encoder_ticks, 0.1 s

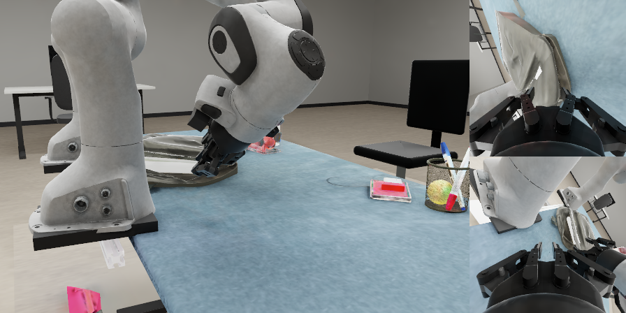R joints -24 -4 -22 -165 22 111 96, 158 -293 108, -22 76 -61, 50 62 60, 24. L joints -30 36 -27 -110 16 94 -125, 249 -79 80, -36 63 -68, 7 -71 -70, 60. Camera -79 -1042 298, 37 90 -22, 93 -38 0
1773,2002,1794,173,2299,3311,3143,24,1709,2457,1742,798,2230,3115,621,60

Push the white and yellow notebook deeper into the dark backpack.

1778,2002,1798,171,2300,3315,3140,24,1736,2439,1724,792,2236,3097,728,59
